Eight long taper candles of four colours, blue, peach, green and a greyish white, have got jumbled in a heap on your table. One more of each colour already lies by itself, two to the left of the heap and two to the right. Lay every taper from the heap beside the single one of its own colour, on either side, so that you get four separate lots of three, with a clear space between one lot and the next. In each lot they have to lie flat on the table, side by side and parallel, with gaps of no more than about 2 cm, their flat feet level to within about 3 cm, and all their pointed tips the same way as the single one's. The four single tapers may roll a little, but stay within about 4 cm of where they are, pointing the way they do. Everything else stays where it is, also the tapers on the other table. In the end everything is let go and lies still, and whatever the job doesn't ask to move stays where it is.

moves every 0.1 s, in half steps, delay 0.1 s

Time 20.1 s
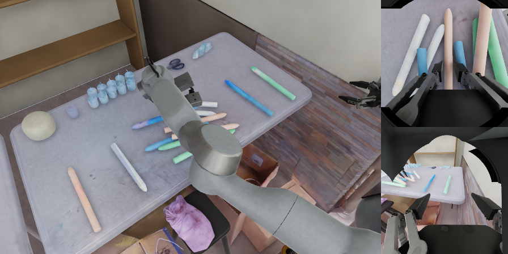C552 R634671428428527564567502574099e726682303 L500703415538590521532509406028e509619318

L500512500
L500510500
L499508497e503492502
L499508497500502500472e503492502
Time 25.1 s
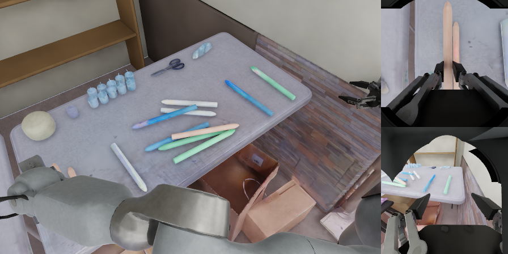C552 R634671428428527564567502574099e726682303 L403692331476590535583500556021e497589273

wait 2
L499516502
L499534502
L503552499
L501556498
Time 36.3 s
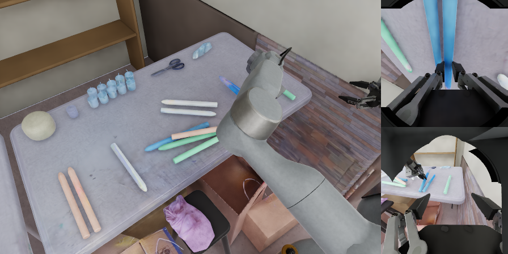C552 R634671428428527564567502574099e726682303 L552701442497591541427526437019e524604331

L500526507e492542505
L501514503500498500514
L500506500500500500509
L503502499500500500508
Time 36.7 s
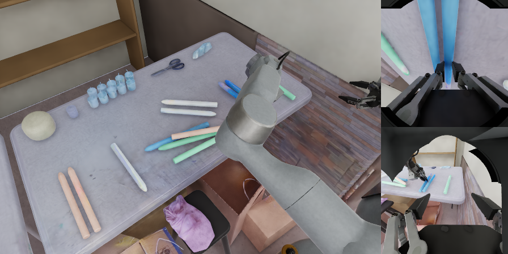C552 R634671428428527564567502574099e726682303 L552705444496591541427525437019e524610332

hold
hold
hold
L498486496
L494472494
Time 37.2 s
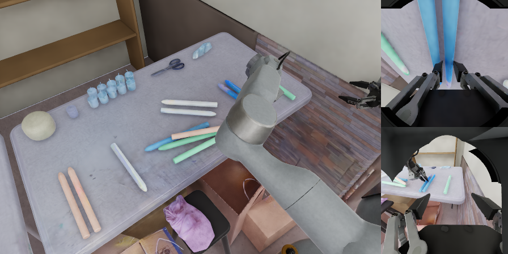C552 R634671428428527564567502574099e726682303 L552705444496591541427525437026e524610332

L490450494
L489444491e481486481
L491444492500502500509e479490480
L493450493501500498509
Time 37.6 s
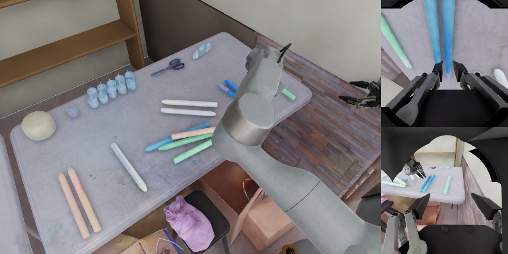C552 R634671428428527564567502574099e726682303 L550696442496591541427525437028e521606329

L496470495500500500507
L498488499
hold
hold
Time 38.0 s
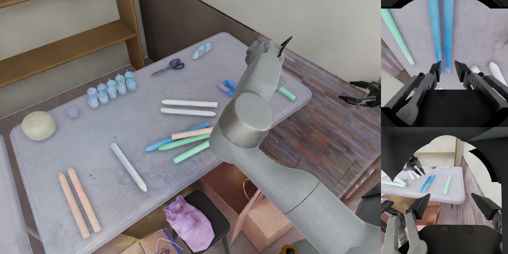C552 R634671428428527564567502574099e726682303 L549691441496591541427525437035e520605327

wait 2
L469500500501490503500e496500495
L398496498500466507500e489502491
L315490484500436512500e480504483
L266486457499416513500e476506478
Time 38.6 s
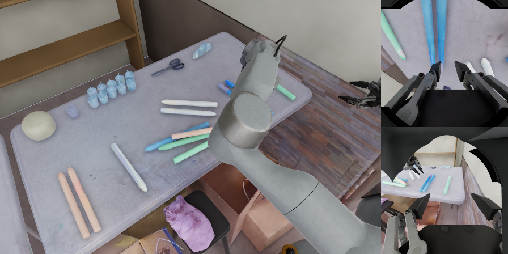C552 R634671428428527564567502574099e726682303 L536690440486591540437523426035e519605326

L274488429497412512500e477506476
L318492421495424509500e481504481
L390496442497450505500e488504488
L455498474499480502500e494502494
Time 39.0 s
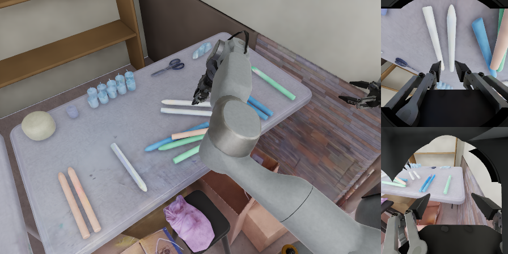C552 R634671428428527564567502574099e726682303 L496688428461590522484517403035e514606322

L491500495
hold
hold
hold
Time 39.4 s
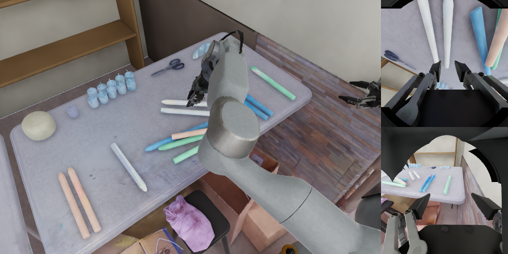C552 R634671428428527564567502574099e726682303 L493688426460589520489517402035e514606322

L500526504
L499550509
L499564509
L499558509
L498546508
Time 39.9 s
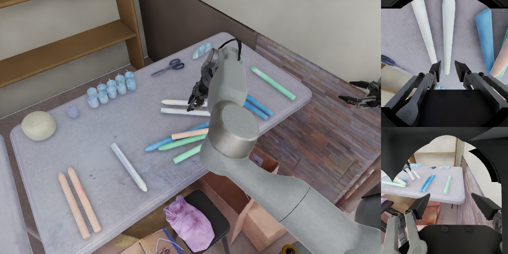C552 R634671428428527564567502574099e726682303 L493697427460590520489517402035e515611324

L499538506
L497526505
L498518503
L498512503502498501489
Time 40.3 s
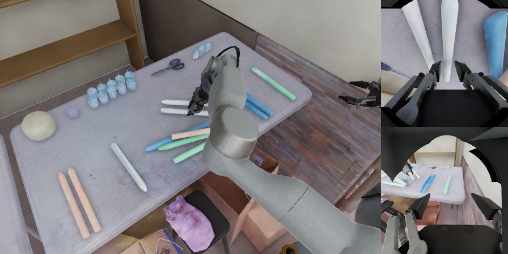C552 R634671428428527564567502574099e726682303 L493704428460590520489517402035e516615326

L498512503502498501489
L499508502500500500467
L497502501500500500473
L497500501500500500479
